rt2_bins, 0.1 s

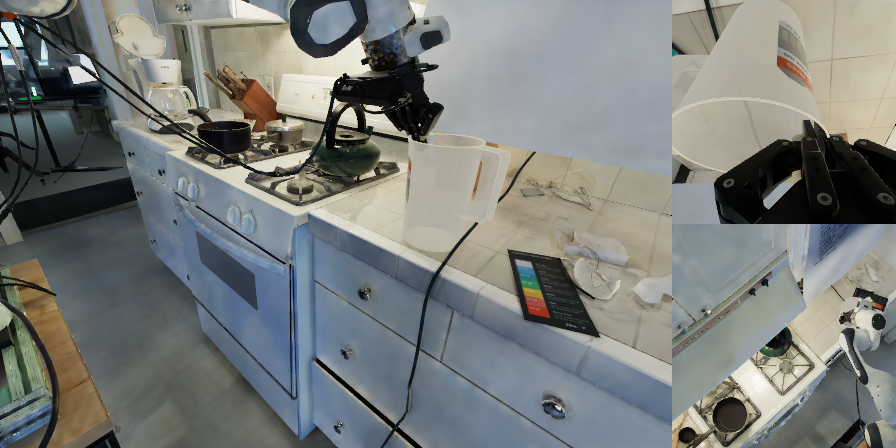R 724 -437 194, 47 -14 -87, 19 98 -6, 7. Camera 143 -756 354, 65 60 -47, 69 -73 2

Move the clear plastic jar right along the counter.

0 128 128 125 128 128 128 255
